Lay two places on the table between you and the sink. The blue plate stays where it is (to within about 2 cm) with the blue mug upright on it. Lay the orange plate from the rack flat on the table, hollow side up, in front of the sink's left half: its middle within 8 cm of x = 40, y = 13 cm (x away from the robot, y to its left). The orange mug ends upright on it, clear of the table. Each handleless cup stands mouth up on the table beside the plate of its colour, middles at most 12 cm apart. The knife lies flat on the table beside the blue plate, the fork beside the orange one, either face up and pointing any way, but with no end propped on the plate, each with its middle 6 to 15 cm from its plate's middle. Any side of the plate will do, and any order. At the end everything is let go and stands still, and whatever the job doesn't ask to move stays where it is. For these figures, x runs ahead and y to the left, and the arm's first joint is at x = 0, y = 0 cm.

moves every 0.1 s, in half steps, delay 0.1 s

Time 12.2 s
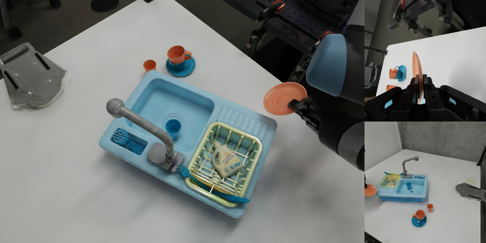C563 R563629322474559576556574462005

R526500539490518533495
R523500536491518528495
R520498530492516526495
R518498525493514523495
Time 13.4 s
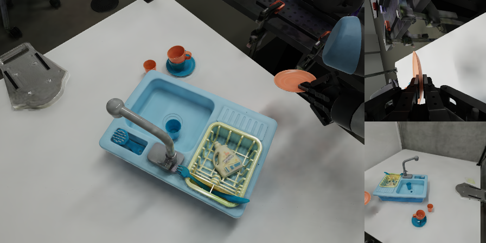C563 R571630334470557576521582447005

hold
R498538495
R496628491
R499708498
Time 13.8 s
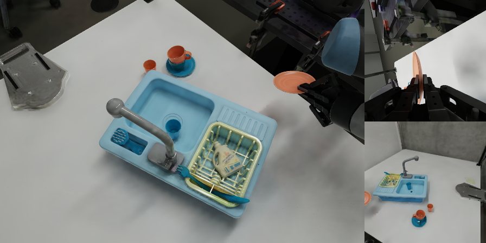C563 R570635333469557576520582447005

R503696507
R505606511
R502530505
hold
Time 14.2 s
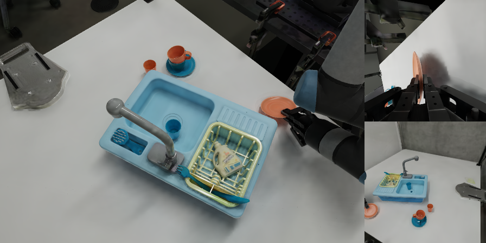C563 R571662334469557576520582447005

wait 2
R500504500
R500506500
R500506500
R500506500
R500506500
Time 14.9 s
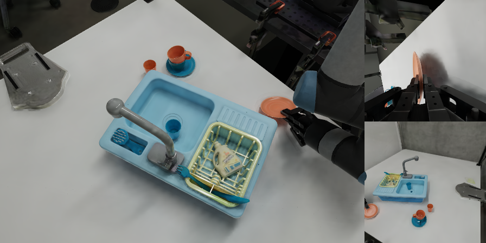C563 R571663334469557576521582447005

R500508500
R499508498
R499508498
R499506498
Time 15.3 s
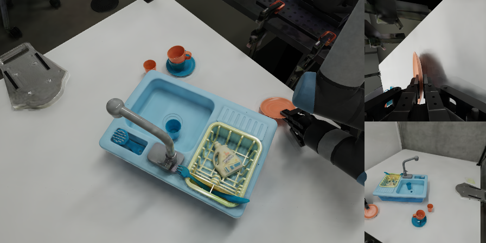C563 R571664334469557576521582447005

R500506500
R500506500
R499506498
R500504500
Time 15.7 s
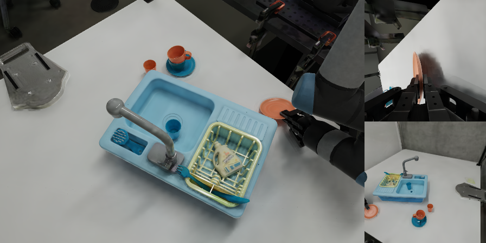C563 R571665334469557576521582447005

hold
hold
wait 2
R499502498500500500514
R499502498500500500512
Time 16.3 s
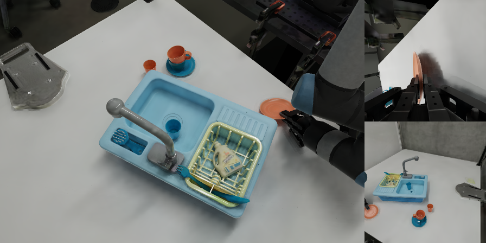C563 R571665334469557576521582447005

R501500497500500500512
R501500497
R504500489
R507500482
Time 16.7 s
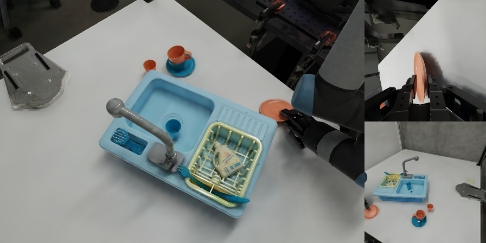C563 R571665334469557576521582447017

R510500478
R510500478
R510500478
R509498476
